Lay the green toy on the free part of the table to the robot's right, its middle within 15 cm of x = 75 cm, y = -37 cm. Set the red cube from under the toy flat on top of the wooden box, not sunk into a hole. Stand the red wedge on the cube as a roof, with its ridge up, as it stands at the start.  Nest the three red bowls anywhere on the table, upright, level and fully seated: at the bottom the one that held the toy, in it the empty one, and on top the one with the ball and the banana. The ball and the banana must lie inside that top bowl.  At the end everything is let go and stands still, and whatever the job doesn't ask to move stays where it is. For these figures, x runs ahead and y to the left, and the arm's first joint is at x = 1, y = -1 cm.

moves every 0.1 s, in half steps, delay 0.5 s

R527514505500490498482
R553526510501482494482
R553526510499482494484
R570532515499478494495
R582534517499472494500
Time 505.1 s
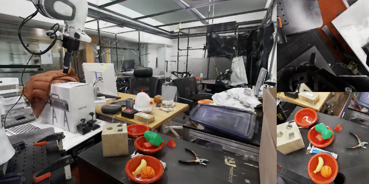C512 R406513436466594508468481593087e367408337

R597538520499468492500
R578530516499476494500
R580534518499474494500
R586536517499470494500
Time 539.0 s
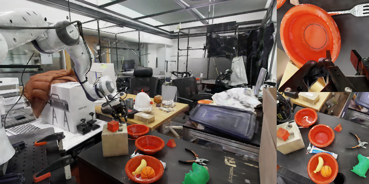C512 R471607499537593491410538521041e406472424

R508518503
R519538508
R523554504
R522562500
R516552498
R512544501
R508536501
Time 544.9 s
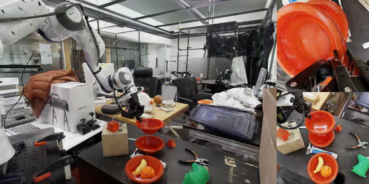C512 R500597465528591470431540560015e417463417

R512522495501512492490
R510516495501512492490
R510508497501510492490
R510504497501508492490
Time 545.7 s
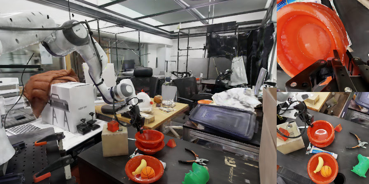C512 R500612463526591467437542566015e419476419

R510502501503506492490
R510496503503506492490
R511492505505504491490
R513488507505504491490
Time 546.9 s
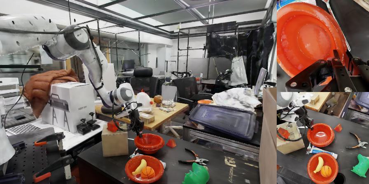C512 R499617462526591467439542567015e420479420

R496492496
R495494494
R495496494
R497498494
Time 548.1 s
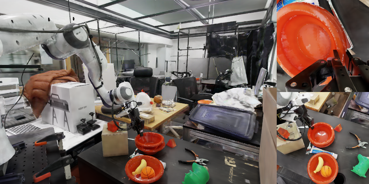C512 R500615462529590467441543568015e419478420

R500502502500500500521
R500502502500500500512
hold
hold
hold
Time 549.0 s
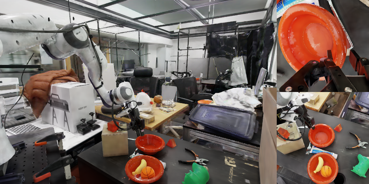C512 R500615462529590467441544568037e418477420

hold
R488480503
R474458505
R477422492500500502500
R483390476500498502500
R509382437500498504505
R528388406501496506505
R528412388501494508505
R520434385503492508500
R507452393503492508500
R485464397503492508500
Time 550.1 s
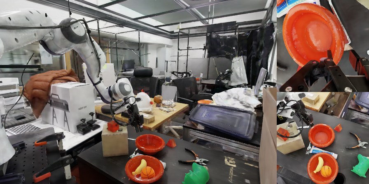C512 R500604463530590468441544568037e417469419

R469468401503492508500
R462470406503492508500
R446476411503492508500
R435482414503492506500
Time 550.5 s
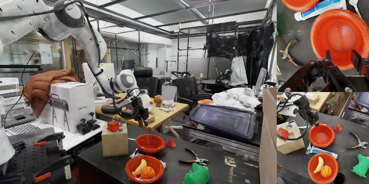C512 R507593447530590469440543567042e418455413

R429486423503492506500
R422500428503492506500
R418510432502492504500
R425514438502494504500
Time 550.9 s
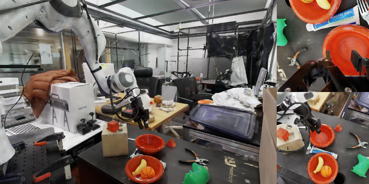C512 R503591434529591470438541567042e417447409

R440530444
R459538454502498502500
R476542462
R488542467502498500500
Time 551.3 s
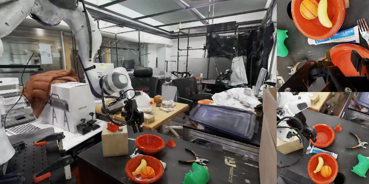C512 R494592426528592472435540565042e415443408

R497540472
R501534476
R504528479
R506524481
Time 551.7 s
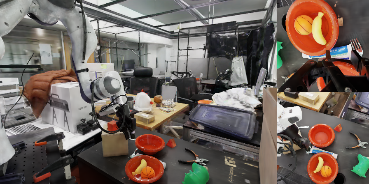C512 R485598419526593473433538564042e413443409

R506520483502500498500
R508518483
R508518483
R508516483
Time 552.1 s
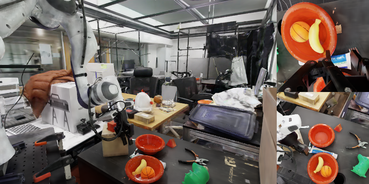C512 R484603416527593473432538563042e414446411

R508512485
R509508487
R511504489
R511500491
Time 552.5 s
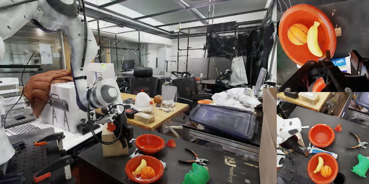C512 R483606415527593474432538563042e414449412

R511500491
R511500491
R509500493
R505502493
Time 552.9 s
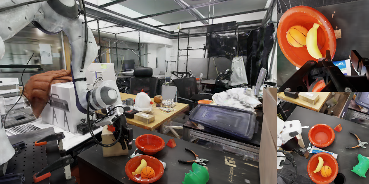C512 R483607414527593473432538563042e414450412

hold
hold
hold
hold
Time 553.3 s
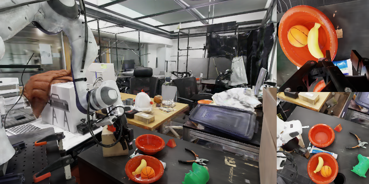C512 R484607414527593474432538563042e415450412

hold
R510518499
R522538498
R522538498
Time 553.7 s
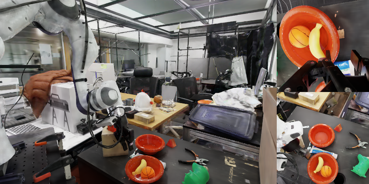C512 R484608413528593474433538563042e416452413

R524548495
R518550498
R514546501
R512542501
R510538503
R508532503
R507526505
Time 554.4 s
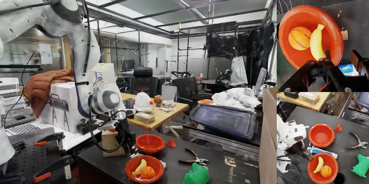C512 R487613410528592474433538564042e418456414

R507524505
R505524506
R505520506
R501516506
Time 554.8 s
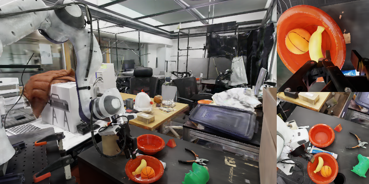C512 R488617409528592473432538563042e420460414

R499512506
R499508508
R501508510
R501506510
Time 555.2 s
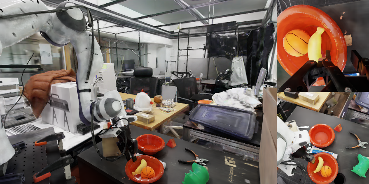C512 R488620408528592473432538563042e421462415

R501506510
R503506510502500502460
R505506510502500502460
R505506506502502500461
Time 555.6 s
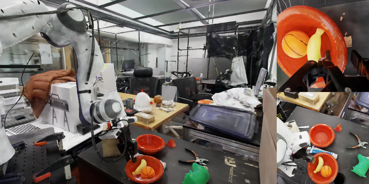C512 R488620408528592474432538562042e421463415

R504504502500500500472
R502502500500500500483
R500502500500500500485
R500502500500500500485
R496478498500500500485
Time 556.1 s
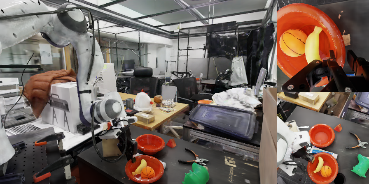C512 R489621409528593475432537563017e422463415

R489454495
R489426495
R489400495
R495372513496500500490
R495354529494502501490
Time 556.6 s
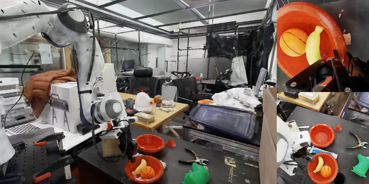C512 R489620409528593475432537564015e422462414

R497370551492504501490
R501394562492502501490
R503418566494502503490
R505446552494502503490
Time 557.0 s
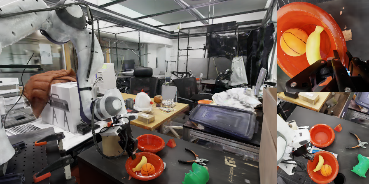C512 R491611412529593476434537565015e420455412

R508464557494502503490
R511474565492502501490
R514476579492502501490
R513482567492502501490
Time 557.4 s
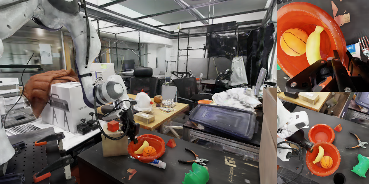C512 R493598421529592475435538566015e416446409

R516492571492502501490
R518502573492502499490
R521508582492504499490
R517510563494502499490
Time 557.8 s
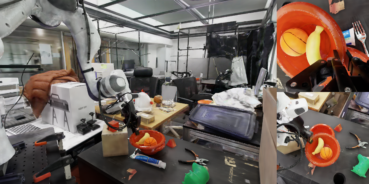C512 R495593433528592474436539567015e415445409

R519518566494504499490
R519524568494504499490
R523530580494506499490
R519524562494506499490
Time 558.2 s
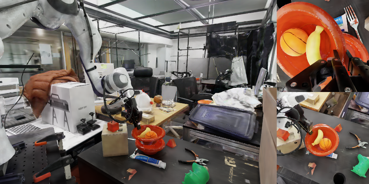C512 R497592443528592472437539567015e415448411

R520540558494506499490
R519550548494506497490
R517554546496508496490
R511554531496506498490
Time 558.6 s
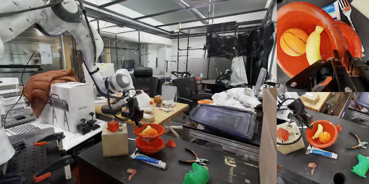C512 R499596455528592471438540567015e416457415

R504548518496506498490
R501538506496504498490
R500524502496504498490
R500516500
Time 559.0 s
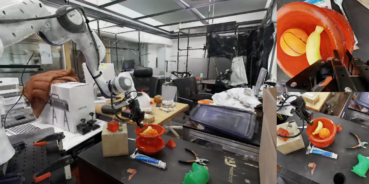C512 R501603462528591470439541567015e418466418

R500510502
R500508502
R500510502
R500512502
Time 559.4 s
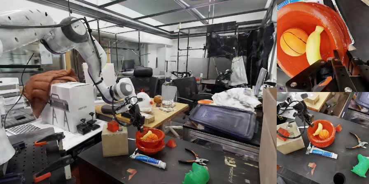C512 R501610462528591469439542567015e419473419

R498512500
R500506502
hold
R503496506
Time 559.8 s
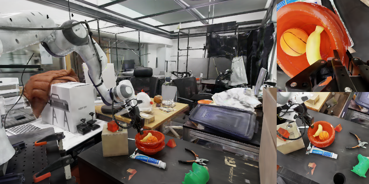C512 R500613462528591469439542567015e419475420

R503494506
R500492504
R500494502
R500496500
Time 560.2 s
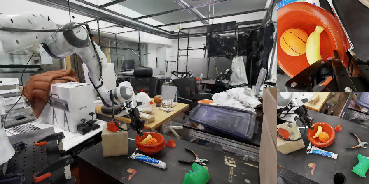C512 R500615462528591468440543567015e419477420

R498496498
R498498498
R498498498
hold
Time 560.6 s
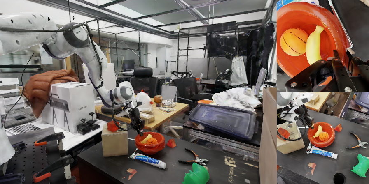C512 R500615463528591469440542568015e419477420

hold
hold
hold
R500498500500500500521
